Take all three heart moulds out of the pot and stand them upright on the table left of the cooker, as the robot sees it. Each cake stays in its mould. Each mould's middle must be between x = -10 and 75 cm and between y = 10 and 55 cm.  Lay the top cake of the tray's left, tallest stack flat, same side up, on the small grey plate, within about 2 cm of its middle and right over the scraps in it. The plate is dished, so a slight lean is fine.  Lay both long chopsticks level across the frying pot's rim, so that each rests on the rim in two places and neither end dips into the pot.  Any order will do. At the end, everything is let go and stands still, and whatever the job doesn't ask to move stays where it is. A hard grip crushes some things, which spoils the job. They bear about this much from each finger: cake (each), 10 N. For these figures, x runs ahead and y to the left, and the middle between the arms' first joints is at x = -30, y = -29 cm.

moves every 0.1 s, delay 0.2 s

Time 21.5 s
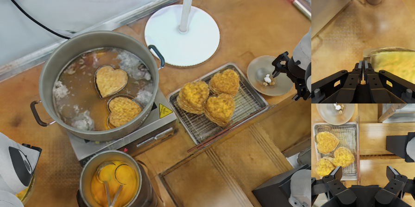C567 R600696350503600497549496413085e658608250 L388745296491600500481499402003e453614222

L495545500
L496537501
L495539501
L494541502
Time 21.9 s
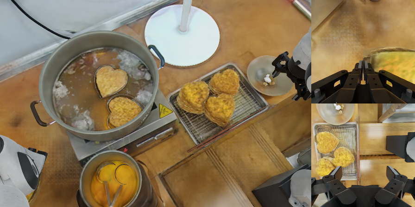C567 R600696350503600497549496413085e658608250 L388758295491600500481499402003e449619228

L493543503
L493537504
L492535505
L492531505
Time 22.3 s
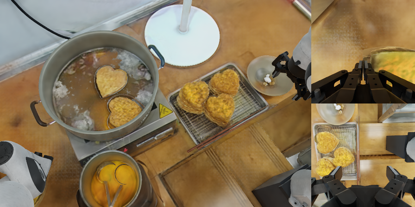C567 R600696350503600497549496413085e658608250 L389769295492600500481499402003e446625232

L492527505
L492523505
L492515504
L493512504
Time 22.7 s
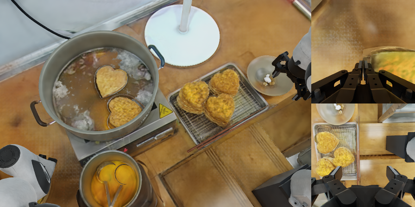C567 R600696350503600497549496413085e658608250 L389779295492600500481499402003e443631237

L493510504
L493510504
L493508503
L494508503
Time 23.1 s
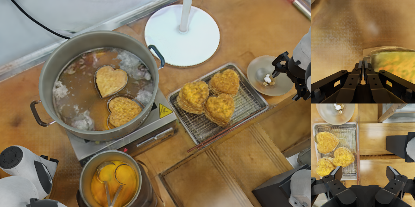C567 R600696350503600497549496413085e658608250 L388783295492600500481499402003e441634238

L494509503
L494510503
L494509503
L494506503
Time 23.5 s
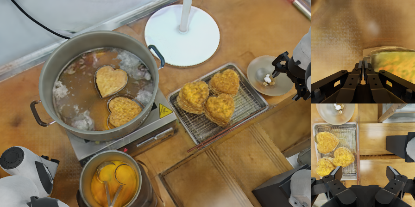C567 R600696350503600497549496413085e658608250 L388785295492600500481499402003e441635239

L494503503
L494501503
L494500503
L494500502
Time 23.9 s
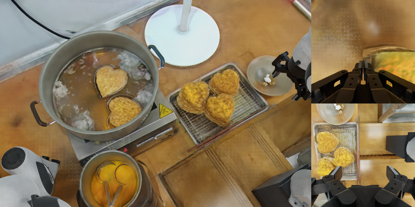C567 R600696350503600497549496413085e658608250 L388787295492600500481499402003e440637240

L495501501
L497501500
hold
hold
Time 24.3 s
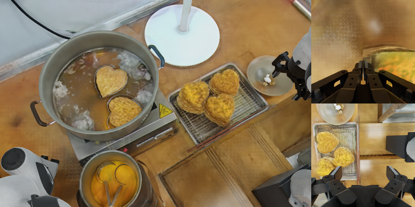C567 R600696350503600497549496413085e658608250 L387786296490599502482500402003e440637240

hold
hold
hold
L500499500500501500514
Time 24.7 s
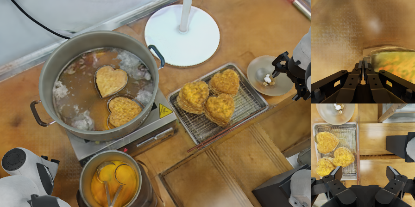C567 R600696350503600497549496413085e658608250 L387787296489599502482500402003e440637240

L500499500500501500508
L500499500500500499507
hold
L501500499
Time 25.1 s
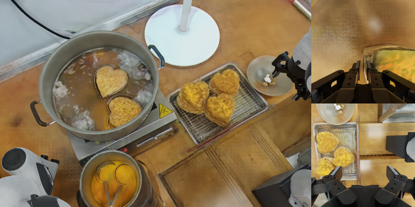C567 R600696350503600497549496413085e658608250 L386787296489599502482500402011e440637240

L503501499
L504501500
L504501500
L503501500
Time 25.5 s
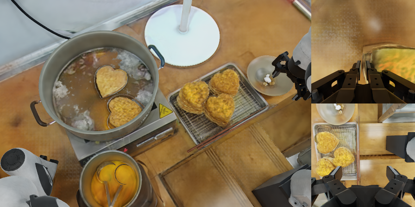C567 R600696350503600497549496413085e658608250 L386786296489599502482500402011e439637240

L503501499
L502501498
L502489498
L503477499
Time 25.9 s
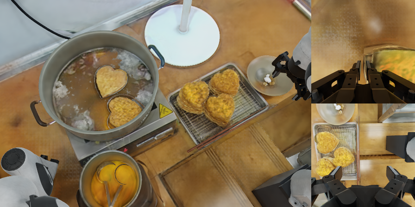C567 R600696350503600497549496413085e658608250 L387787296490599502482500402011e439637240

L503465499
L505455498500498500500
L505443496501492500500
L506434494501486499500
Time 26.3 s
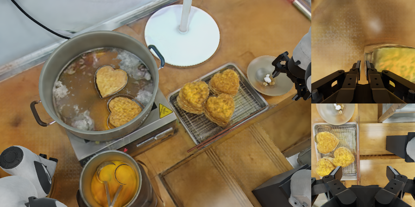C567 R600696350503600497549496413085e658608250 L386783297490599502482500402011e440635238

L507424494502480498513
L507417493502477498513
L508414493503475498511
L509414493503474498500
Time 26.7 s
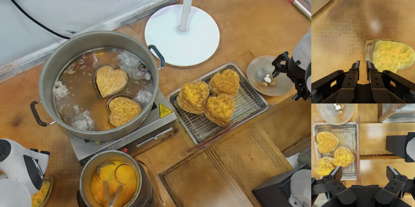C567 R600696350503600497549496413085e658608250 L385765297491600502494501400017e445625232

L509415493503473498500
L509417493503473498500
L509418494503472497500
L509419496504472497500
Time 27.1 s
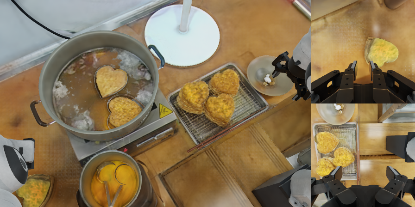C567 R600696350503600497549496413085e658608250 L385740297491600502517503402024e454614221

L512424506504472497500
L515430514504471497500
L522448526503473497500
L526465535503475497500
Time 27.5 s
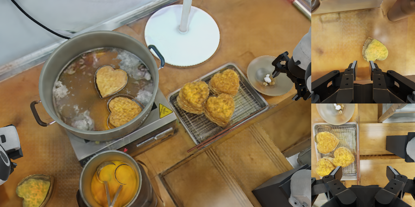C567 R600696350503600497549496413085e658608250 L386716296492600502542505410024e461607212

L527479538502478497500
L528491541502481497500
L528498544502482497500
L528502546502483497500
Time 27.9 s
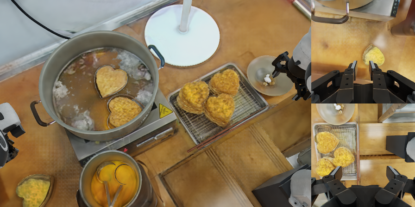C567 R600696350503600497549496413085e658608250 L393704304493600503561507421024e465606210

L521504538501486497500
L521504539501486497500
L522504541501486497500
L525503545501484497500
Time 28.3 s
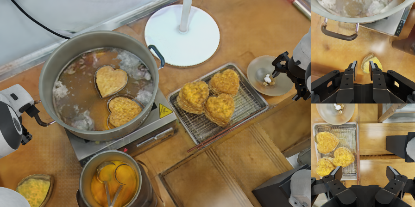C567 R600696350503600497549496413085e658608250 L400703315494600504572507431024e465607215

L521502539501487497500
L522503540501487497500
L523503542501486497500
L526503546501485497500
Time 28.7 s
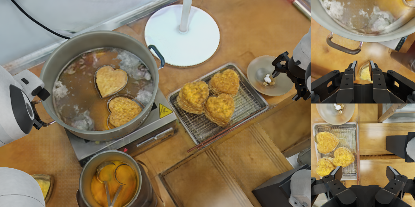C567 R600696350503600497549496413085e658608250 L407704325495600504580506440024e464610220

L522503539501488498500
L523503541501487498500
L524503542501486498500
L526503546501485497500
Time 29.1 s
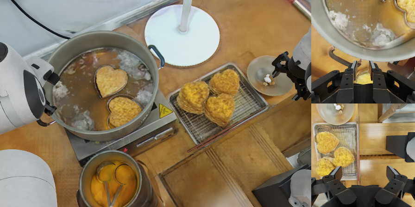C567 R600696350503600497549496413085e658608250 L413704335496600504586506449024e464613226

L522502539501488498500
L523503541501487498500
L524503543501486498500
L527503547501485497500
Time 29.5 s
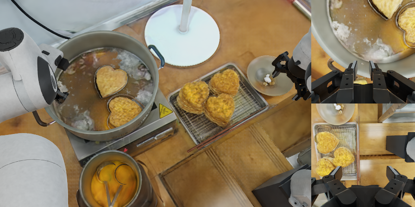C567 R600696350503600497549496413085e658608250 L419705344496600504591505459024e465617232

L523503541501488497500
L524504542501487498500
L525505544501486498500
L528505548502484498500
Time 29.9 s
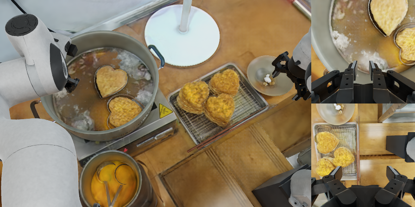C567 R600696350503600497549496413085e658608250 L426705354497600504595504470024e465622239

L524505541502488498500
L523513541501487498490
L522521540501486498490
L523527543501484497492
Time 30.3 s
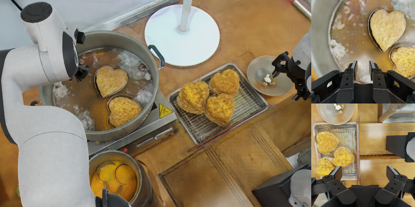C567 R600696350503600497549496413085e658608250 L432706364497600505598504482023e466628246

L519523536501487498500
L514530530501488498500
L510535524501489499500
L507538520502489499500
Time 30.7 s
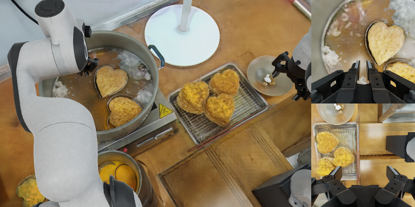C567 R600696350503600497549496413085e658608250 L437712372499600505600502494014e466637252

L506535518502491500500
L506531517503492500500
L505525516503493500500
L505520515503494500500
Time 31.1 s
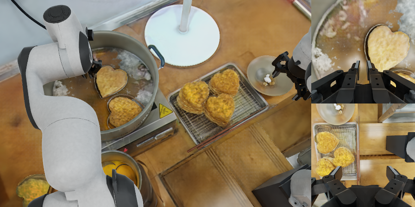C567 R600696350503600497549496413085e658608250 L438723375500600504600500503014e466644256

L504517514503495501500
L504513514503496501500
L504511513503497501500
L505511513503497501500
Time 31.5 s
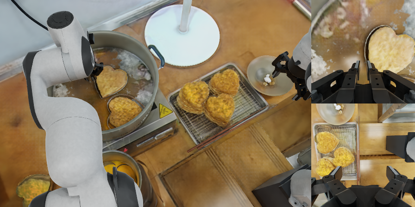C567 R600696350503600497549496413085e658608250 L438729376501600503600499507014e466647258

L505511513504498501500
L505512512504498501500
L505511512503498501500
L505509510503498501500
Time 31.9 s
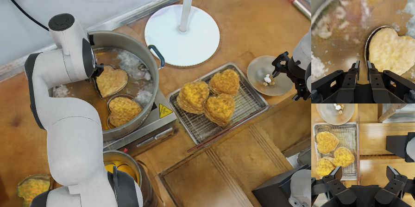C567 R600696350503600497549496413085e658608250 L438731377501600504600499508014e466648259

L505506510503498501500
L505503510503498501500
L505502510503498501500
L505502510503498501500
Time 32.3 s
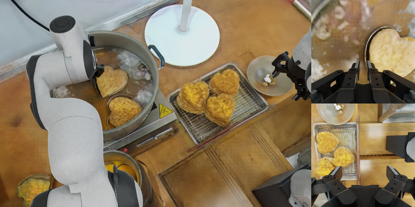C567 R600696350503600497549496413085e658608250 L438733377501600504600499508014e465649259

L505502510503498501500
L504502508
L503502505
L501502503
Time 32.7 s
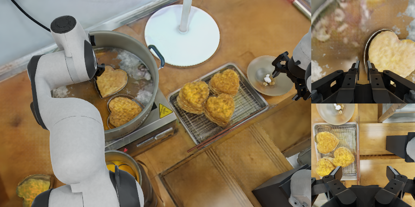C567 R600696350503600497549496413085e658608250 L438733378500600506600499509014e466649259

hold
L498500500
L498499500
hold
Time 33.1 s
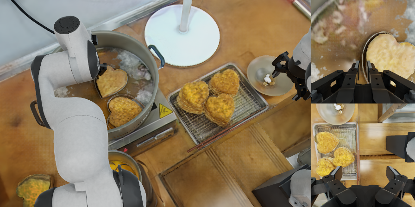C567 R600696350503600497549496413085e658608250 L439734379500600507600500510014e467650260

hold
hold
hold
hold
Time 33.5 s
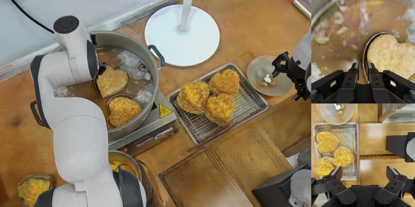C567 R600696350503600497549496413085e658608250 L439734379499600507600500510014e467650260

L500504500
L499506500
L499507501
L499508501500499500500
L499508502
L499507503
L499505503
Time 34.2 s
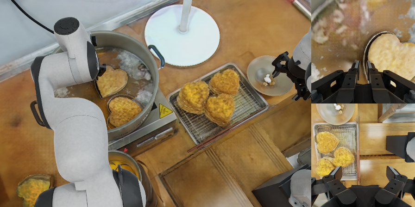C567 R600696350503600497549496413085e658608250 L439736379499600506599500510014e467651260

L500503503
L500501502500499500520
L500500502500499500520
L500499502500499500518
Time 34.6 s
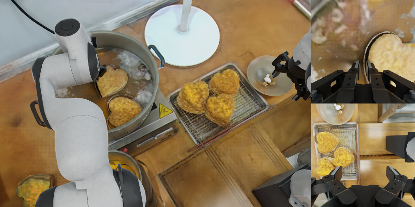C567 R600696350503600497549496413085e658608250 L438738379499600506599500510015e467652261

L500499501500500500510
hold
hold
hold
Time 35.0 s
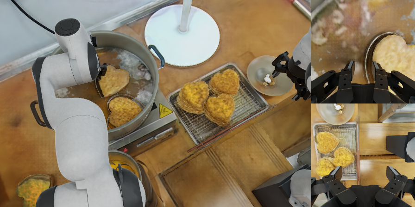C567 R600696350503600497549496413085e658608250 L438738380499600506599500511034e467653261

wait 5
L501500499500500500479
L502500499500500500479
L502500499500500500482
L502500499500500500491
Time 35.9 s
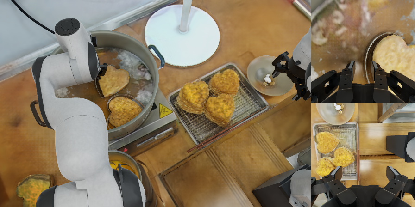C567 R600696350503600497549496413085e658608250 L438738380499600506599500511027e467653261

L502500499
L502500499
L502500499
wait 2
L502500499
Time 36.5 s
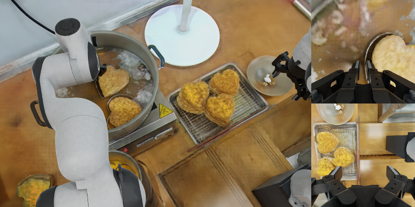C567 R600696350503600497549496413085e658608250 L439738380499600507599500511013e467653261

L503500499
L503500499
L502499499
hold
hold
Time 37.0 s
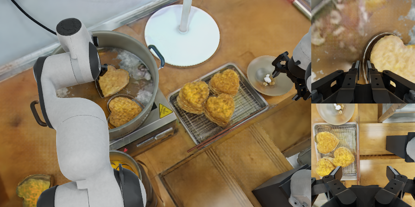C567 R600696350503600497549496413085e658608250 L440738380499600506599500511013e467653261

L499502499
L499505499
L499507499
L499509500
L499507501
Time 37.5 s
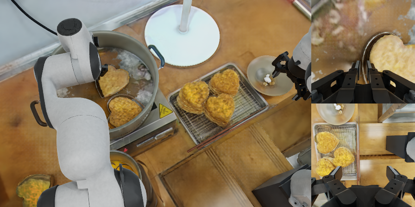C567 R600696350503600497549496413085e658608250 L440738380500600506599500511013e467653261

L499506502
L499505503
L499504503
L499504503
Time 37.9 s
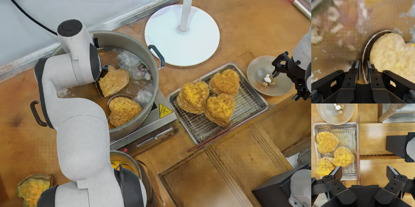C567 R600696350503600497549496413085e658608250 L440739379500600505599500511013e467653261

L499504503
L499504503
L499503503
L499502502
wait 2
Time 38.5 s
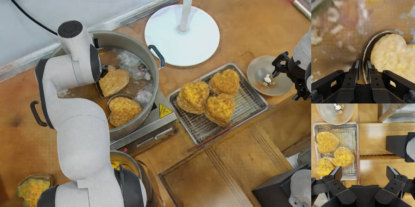C567 R600696350503600497549496413085e658608250 L440740380499600506599500511013e467653261

hold
hold
L500500500500500500487
L500500500500500500487
L500500500500500500489
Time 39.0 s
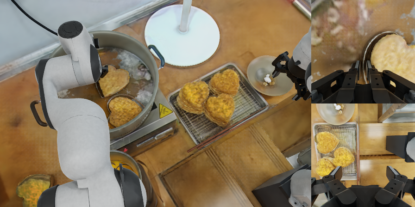C567 R600696350503600497549496413085e658608250 L440740380499600507599500511012e467653261

hold
hold
hold
hold
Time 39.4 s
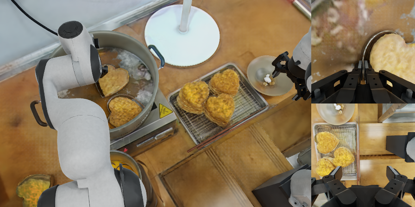C567 R600696350503600497549496413085e658608250 L440740380499600507599500511003e467653261

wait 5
L499490500
L500481500
L500465500
L500450500
L500436498
L499429497
L499444495
L498464495
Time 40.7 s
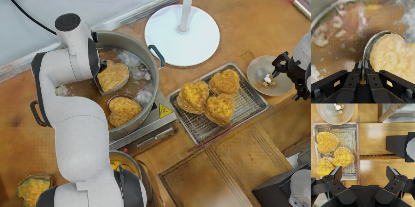C567 R600696350503600497549496413085e658608250 L440730381499600508599500511003e467651260

L497482494
L497492494
L497494495
L498494495
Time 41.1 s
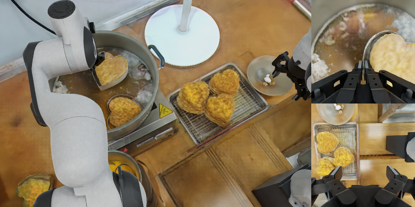C567 R600696350503600497549496413085e658608250 L440720381500600508599499511003e467648259

L498493497
L498493498
L498494499
L499496500
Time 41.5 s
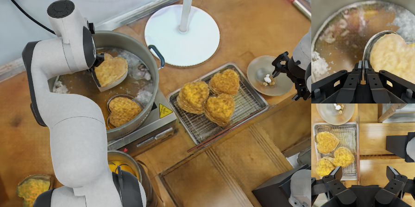C567 R600696350503600497549496413085e658608250 L440720380500600507599499511003e467648259

hold
hold
hold
hold
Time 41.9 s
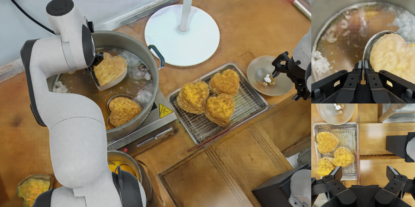C567 R600696350503600497549496413085e658608250 L439719380499600507599500511003e467648259

L490491489500496500497
L481481479499491500497
L469469465499486500497
L462459453499483499497
L459454445499481498497
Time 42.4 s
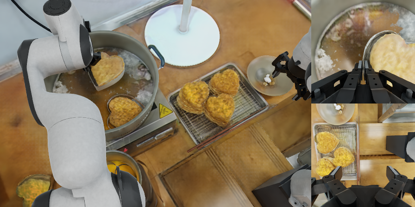C567 R600696350503600497549496413085e658608250 L436717379498600506599501516003e467646258

L460453440499480497497
L467462443499481497497
L474473448499482496497
L479482453500483496497
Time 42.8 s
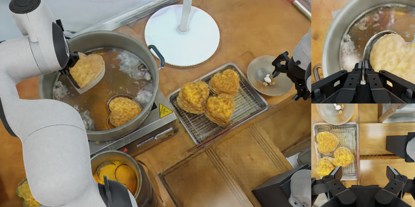C567 R600696350503600497549496413085e658608250 L421703367495600505594502534003e464635250

L491493467500488496497
L490498468501486497497
L487500468501484497497
L486500470502484497497
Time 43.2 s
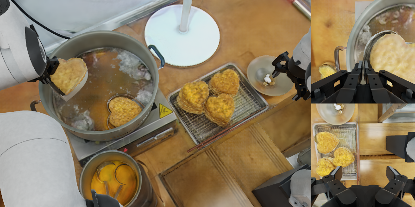C567 R600696350503600497549496413085e658608250 L412695355495600503587503549003e463626242

L480501468502482498497
L477502466503480498497
L482503472504483498497
L480503471504482498497
